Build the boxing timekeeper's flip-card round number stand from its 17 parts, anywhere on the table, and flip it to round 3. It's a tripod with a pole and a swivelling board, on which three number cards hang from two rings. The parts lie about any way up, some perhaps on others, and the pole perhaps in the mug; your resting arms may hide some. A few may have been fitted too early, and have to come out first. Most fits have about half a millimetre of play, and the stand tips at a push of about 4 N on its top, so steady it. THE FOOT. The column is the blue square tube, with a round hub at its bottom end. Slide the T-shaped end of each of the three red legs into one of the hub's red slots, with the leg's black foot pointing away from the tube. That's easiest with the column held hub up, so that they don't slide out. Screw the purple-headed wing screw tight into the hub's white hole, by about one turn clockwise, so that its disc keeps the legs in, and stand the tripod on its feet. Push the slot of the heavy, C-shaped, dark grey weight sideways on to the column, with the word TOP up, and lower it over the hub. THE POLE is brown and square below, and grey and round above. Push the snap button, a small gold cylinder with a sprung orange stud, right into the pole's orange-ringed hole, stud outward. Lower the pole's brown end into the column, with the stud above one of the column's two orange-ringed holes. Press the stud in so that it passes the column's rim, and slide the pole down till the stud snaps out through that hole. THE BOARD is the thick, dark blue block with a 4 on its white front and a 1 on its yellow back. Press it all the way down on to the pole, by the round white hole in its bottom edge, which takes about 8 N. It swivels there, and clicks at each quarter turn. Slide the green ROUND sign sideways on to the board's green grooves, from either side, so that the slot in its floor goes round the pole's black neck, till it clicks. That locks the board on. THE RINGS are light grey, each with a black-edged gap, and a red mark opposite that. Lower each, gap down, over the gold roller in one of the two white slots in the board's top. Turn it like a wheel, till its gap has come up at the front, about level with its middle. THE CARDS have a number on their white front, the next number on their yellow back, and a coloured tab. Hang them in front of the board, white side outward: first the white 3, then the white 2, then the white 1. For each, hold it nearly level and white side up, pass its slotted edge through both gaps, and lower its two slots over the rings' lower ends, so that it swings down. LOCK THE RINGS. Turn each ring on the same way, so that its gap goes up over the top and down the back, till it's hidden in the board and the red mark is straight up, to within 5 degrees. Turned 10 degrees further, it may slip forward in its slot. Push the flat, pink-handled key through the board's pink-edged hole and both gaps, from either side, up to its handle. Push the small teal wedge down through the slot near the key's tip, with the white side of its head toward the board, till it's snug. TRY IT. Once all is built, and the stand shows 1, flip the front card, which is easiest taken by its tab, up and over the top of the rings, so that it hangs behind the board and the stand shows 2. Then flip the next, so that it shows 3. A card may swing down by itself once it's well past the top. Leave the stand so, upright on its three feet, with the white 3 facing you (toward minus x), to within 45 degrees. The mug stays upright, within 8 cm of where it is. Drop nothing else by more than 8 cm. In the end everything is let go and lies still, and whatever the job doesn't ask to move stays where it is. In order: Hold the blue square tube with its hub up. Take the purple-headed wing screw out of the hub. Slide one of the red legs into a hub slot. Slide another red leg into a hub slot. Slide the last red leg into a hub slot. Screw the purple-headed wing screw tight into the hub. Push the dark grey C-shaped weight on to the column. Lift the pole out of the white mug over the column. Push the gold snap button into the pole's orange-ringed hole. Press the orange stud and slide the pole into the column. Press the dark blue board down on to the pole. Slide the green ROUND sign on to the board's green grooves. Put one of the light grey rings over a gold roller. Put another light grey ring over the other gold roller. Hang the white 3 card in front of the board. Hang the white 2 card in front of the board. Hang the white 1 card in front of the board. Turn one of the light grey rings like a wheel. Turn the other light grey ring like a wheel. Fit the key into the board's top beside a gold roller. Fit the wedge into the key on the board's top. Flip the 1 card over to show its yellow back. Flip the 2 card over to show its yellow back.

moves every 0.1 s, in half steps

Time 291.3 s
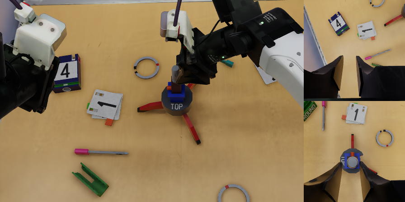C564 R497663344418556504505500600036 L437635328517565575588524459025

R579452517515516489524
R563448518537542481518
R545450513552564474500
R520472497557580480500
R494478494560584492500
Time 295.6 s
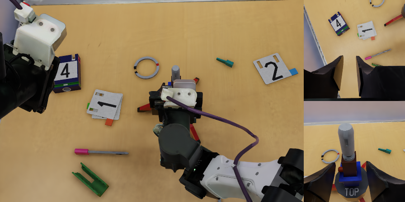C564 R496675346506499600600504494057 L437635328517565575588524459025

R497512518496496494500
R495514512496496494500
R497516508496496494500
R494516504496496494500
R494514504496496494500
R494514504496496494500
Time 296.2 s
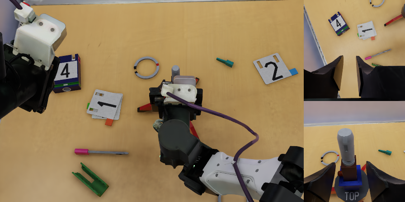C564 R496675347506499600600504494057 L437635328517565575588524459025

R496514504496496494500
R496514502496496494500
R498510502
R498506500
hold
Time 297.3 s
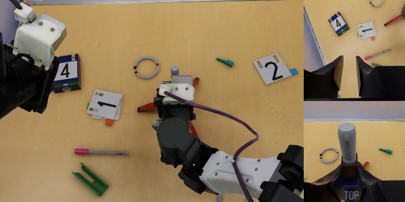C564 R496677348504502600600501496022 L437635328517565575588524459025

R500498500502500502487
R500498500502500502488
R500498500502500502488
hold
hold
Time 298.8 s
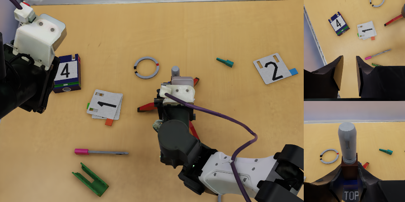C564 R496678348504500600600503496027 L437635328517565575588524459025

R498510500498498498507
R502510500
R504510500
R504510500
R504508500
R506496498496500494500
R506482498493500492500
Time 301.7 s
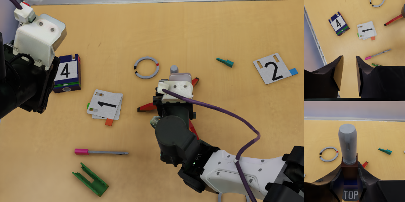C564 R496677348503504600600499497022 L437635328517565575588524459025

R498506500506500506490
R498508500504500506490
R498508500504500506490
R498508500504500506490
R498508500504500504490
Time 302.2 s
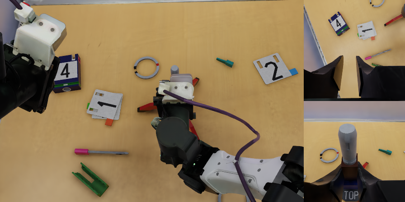C564 R496676348504502600600501496022 L437635328517565575588524459025

R500508502
R500508502
R500508502
R498508502
R498508502
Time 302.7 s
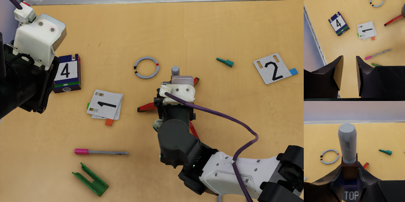C564 R496676348505500600600502495022 L437635328517565575588524459025

R498508502
R498508502498498498529
R498508502498498498529
R500508502498500498524
R504506500
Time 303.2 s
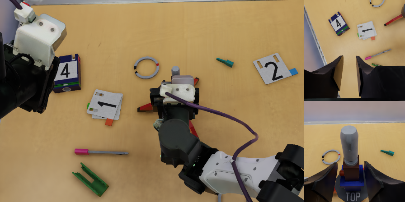C564 R495677348503500600600503497050 L437635328517565575588524459025

R504506498
R502506498
R502504498
R499504484
R498502474
R500500468
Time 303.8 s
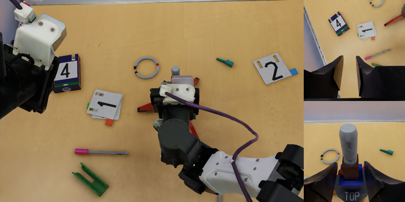C564 R496678348504500600600502496050 L437635328517565575588524459025

R502498464
R502494468
R504488472
R504482474
R506482472502500504500
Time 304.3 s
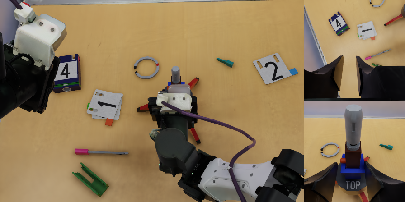C564 R495680344503502600600500497050 L437635328517565575588524459025

R504478470
R504474476
R505468484505502508500
R505468488505502508500
R505468490505502508500
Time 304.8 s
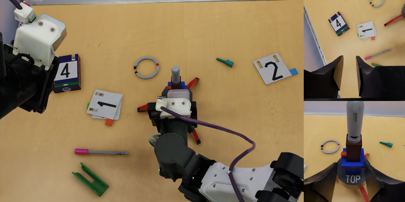C564 R494681342503503600600499497050 L437635328517565575588524459025

R505470490504502506500
R505470490504502506500
R505472490504500506500
R504484494
R504496498
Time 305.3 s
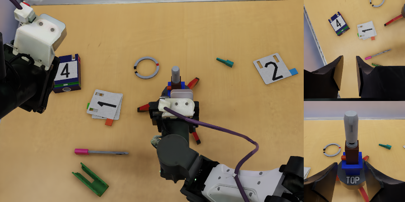C564 R495677340503501600600502497050 L437635328517565575588524459025

hold
R500506500
R500504502
R498504502
R498504500
R498504500
R498504500
R498504500
R498504500
R501504514
R504504526500502496500
R504502534
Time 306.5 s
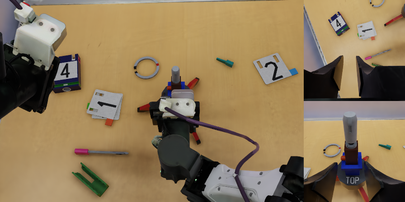C564 R495677341503500600600502497050 L437635328517565575588524459025

R502502536
R500500530
R496500526
R494502524500500496500
R494502530
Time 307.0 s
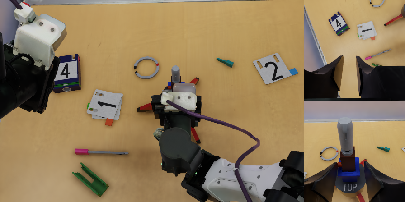C564 R497676344505500600600502495050 L437635328517565575588524459025

R498502532
R500504530500502496500
R498502524
R497504518
R497504514
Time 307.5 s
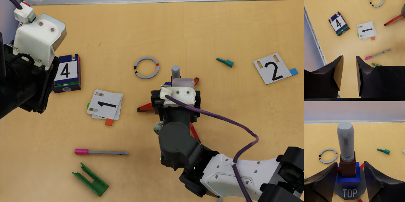C564 R497677347506500600600501494050 L437635328517565575588524459025

R497502512
R497502512
R497502512
R497502512
R499504508
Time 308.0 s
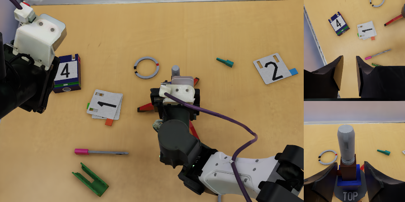C564 R497676348507499600600501493050 L437635328517565575588524459025

R498504504
R498504500
hold
hold
hold
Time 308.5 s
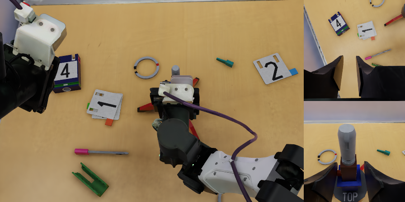C564 R497677348506500600600500494050 L437635328517565575588524459025

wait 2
R494500496
R490502495500498502500
R488504495
R492504495
R496502496
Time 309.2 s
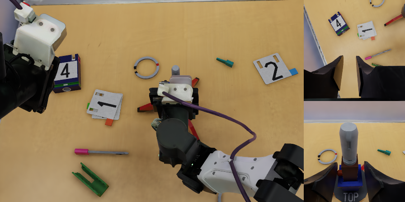C564 R496678348506500600600500494050 L437635328517565575588524459025

R496500496
R496498496
R496498496
R496498496
R496498496
R496498496
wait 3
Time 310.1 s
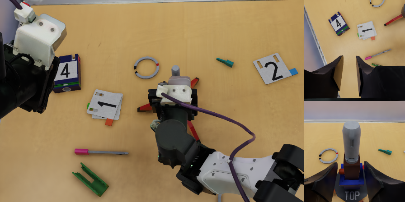C564 R495678348505500600600500495050 L437635328517565575588524459025

hold
R502500500500500500460
R502500502500500500460
R502500500500500500470
R500502500500498500488
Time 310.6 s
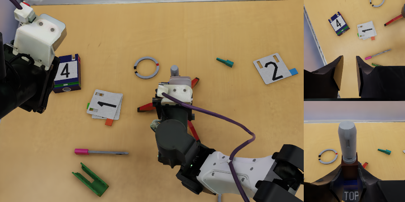C564 R496677348507500600600500493022 L437635328517565575588524459025

R498500500500498500488
R498500500500498500488
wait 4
R500508500500498498490
R502516500498498496490
R502524500498498494490
R502530498495498492490
R502532498495498492490
R502520500498498496490
R500510500502498500490
R500510500
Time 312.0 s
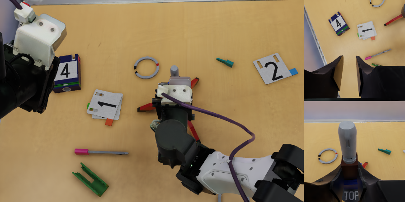C564 R496678348507500600600500493022 L437635328517565575588524459025

R498510500
R500510500
R500510500
R500510500
R500510500
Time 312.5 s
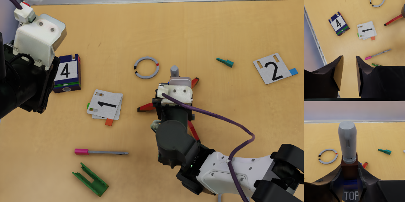C564 R496678348506500600600500494022 L437635328517565575588524459025

R500510500
R498510500
R498510500
R498510500
R498510500
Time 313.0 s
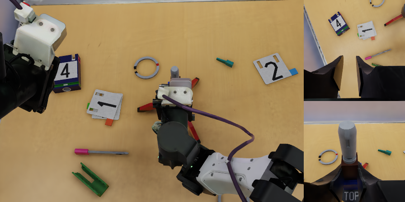C564 R496678348506498600600501494022 L437635328517565575588524459025

R498510498
R496510498
R502534496491498491490
R508552493485500483490
R509566491483500479490
R509570491480500477490
R511568491480500477490
R511568491480500477490
R511568491482500477490
R509566491483500479490
R506538496489498489490
R500514498496498496490
R500514498496498496490
R500516496496498496490
R500516498494498496490
R500516498494498496490
R500516498494498496490
R500516498494498496490
R500516498494498496490
R500516496494498496490
R498516496494498496490
R498516496494498496490
R500516498494498496490
R500516498494500496490
R500516498494500496490
R498510498496498496490
R500502500496500498490
R500504500496500498514
R498504498496498498513
R498504498496498498511
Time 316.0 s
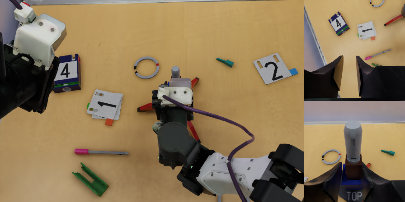C564 R495678348503498600600503497034 L437635328517565575588524459025

R508504499496504496500
R510504499496506494500
R510504497496506494500
R508504497496504494500
R510504499496504494500
R510504499496506494500
R508504499496504494500
R508504497498504496500
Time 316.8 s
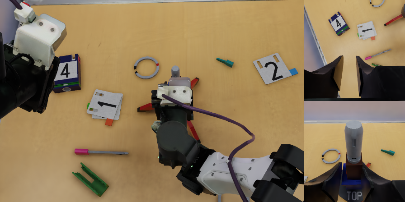C564 R494678348503499600600502497034 L437635328517565575588524459025

R510504499
R508502499
R506502500
R506502498
R504502498
R506502500
R506502500
R506502500
R504502498
R504502498
R504502498
R510498501
R514494505500504498500
R512494505
R508494503
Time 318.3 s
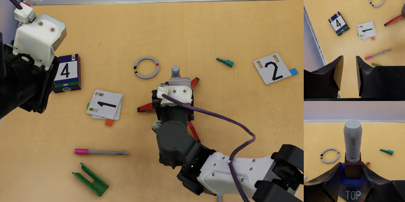C564 R495678348504500600600501496034 L437635328517565575588524459025

R506494502
R506494504
R506494504
R506494504
R504494502
R504494502
R502492502
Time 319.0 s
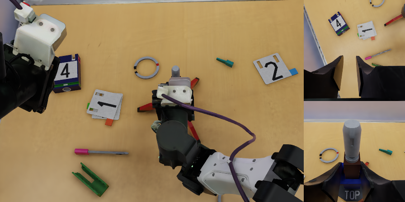C564 R495678348505500600600500495034 L437635328517565575588524459025

R502494504
R502494502
R500494502
R500494502
R498494502
R498494500
R496494500
R496494500502500502475
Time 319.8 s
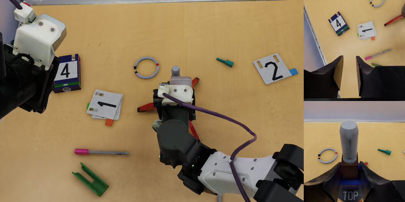C564 R496678348505500600600500495031 L437635328517565575588524459025

R496494500502500502475
R498494500502500502481
R498496500500500502488
R498496500500500502488
R498496500500500502488
R498496500
R498496500
R498496500
R498496500
R498496500
R498496500
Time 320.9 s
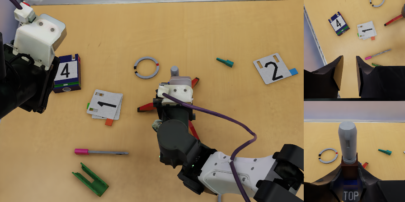C564 R496678348505500600600500495022 L437635328517565575588524459025

R498496500
R498496500
R498496500
R498496500
R498496500
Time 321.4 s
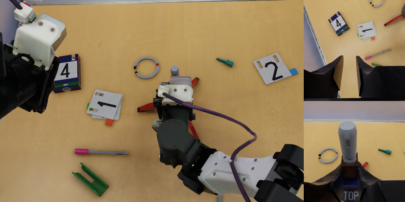C564 R496678348505501600600500495022 L437635328517565575588524459025

R498496500
R498496500
R500504500
R500514500498500496490
R502518498
R502522498
R500512500500500498490
R498502500502500502490
R498502500502500502514
R498504500502500502510
R498504500502500502508
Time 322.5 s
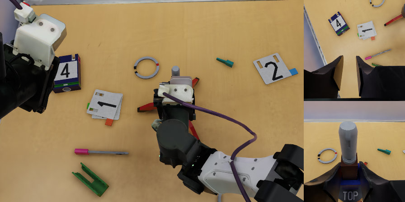C564 R496678348506501600600500494032 L437635328517565575588524459025

R496504500
R496504500
R496504500
R496492500500498500500
R496482500500498498500
R492468497500496500500
R488454495502496502500
R488456495
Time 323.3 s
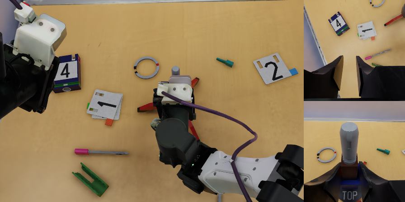C564 R496678348506502600600498494031 L437635328517565575588524459025

R492456499504498506500
R494456498507498508500
R494458498507498508500
R494458500507498508500
R494458500507498508500
R494460500507498508500
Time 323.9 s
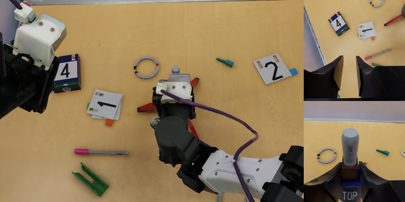C564 R496675348506501600600498494031 L437635328517565575588524459025

R494470500504498506500
R494492500
R494508498
R496514498
R496514498
R496514498
R496514500
R498512500
R498512500
R498512500
R500512500
R500514500
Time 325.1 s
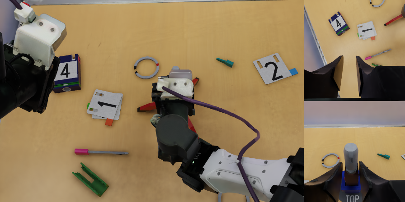C564 R496671348505499600600501495031 L437635328517565575588524459025

R502516500
R502512500
R502508500
R504504500
R504504500
R504504500
R504504500
R504504500
R502504500
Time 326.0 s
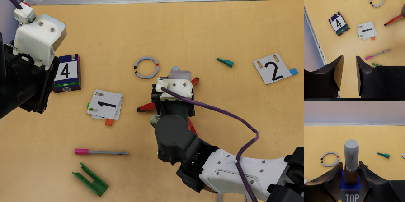C564 R496672348505500600600500495031 L437635328517565575588524459025

hold
hold
hold
R502500500500500502477
R500498500502500502477
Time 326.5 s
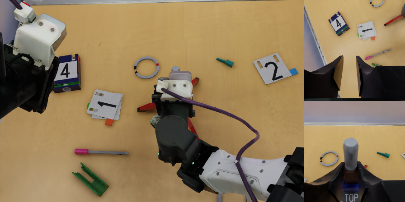C564 R496673348505500600600500495023 L437635328517565575588524459025

R500498500502500502484
R500498500500500502488
R500498500500500500488
R500498500500500500488
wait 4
R500506500
R500516500500500498490
R500524500
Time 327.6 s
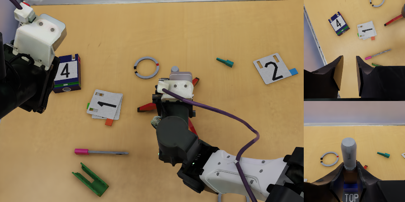C564 R496673348505500600600501495022 L437635328517565575588524459025

R502530500498500496490
R502538500496500494490
R500546500493500492490
R500552498493500492490
R500558498491500491490
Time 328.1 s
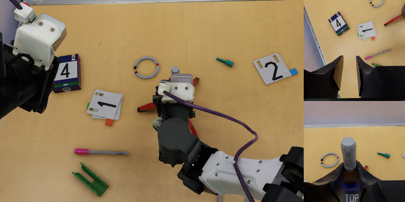C564 R496673348506498600600502494022 L437635328517565575588524459025

R500562498491498491490
R498552498491498493490
R496542500494498496490
R494542498492496495490
R496542498492496495490
R494542498492496495490
R494542498492496495490
R494542498492496495490
R496542498492496495490
R496542498492498495490
R496542498492496495490
R494542498492496495490
R496542500492498495490
R494542498492496495490
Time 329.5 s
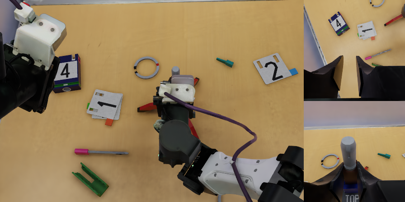C564 R496673348507496600600503494022 L437635328517565575588524459025

R496540498492496495490
R496540498492496495490
R500500500500500500490
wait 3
R500502500500500500514
R500502500500500500512
R500502500500500500510
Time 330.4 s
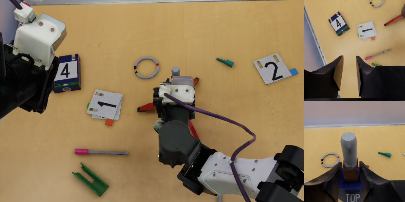C564 R496675348506497600600503494033 L437635328517565575588524459025

R502492500
R504480500
R502478500
R502484500502500502500
R500492500500500500500
R500498500498500500500
hold
R498502500496500498500
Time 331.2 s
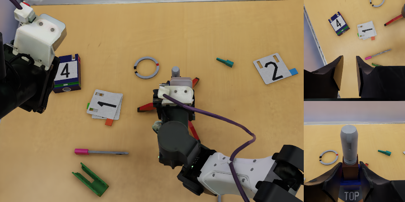C564 R496677348506499600600501494033 L437635328517565575588524459025

R498504500
hold
R498496502
R498494502
R498494502
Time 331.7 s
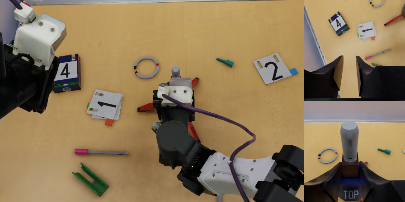C564 R496678347506500600600500494033 L437635328517565575588524459025

R498494502
R496494502
R496494502
R496492502
R498492502
R498492502
R498492502
R498492502
R498494502
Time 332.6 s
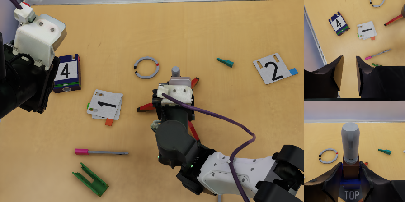C564 R496677348506500600600500494033 L437635328517565575588524459025

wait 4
R504502502
R508502503
R508502503
R508502503
R508502501
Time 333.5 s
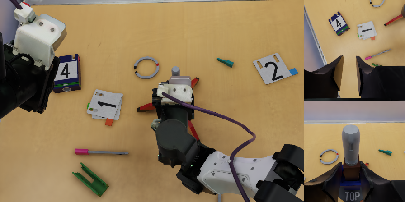C564 R496677348506500600600501494033 L437635328517565575588524459025

R508502501
R506502500
R506502500
R504502498
R504502498
R504502498
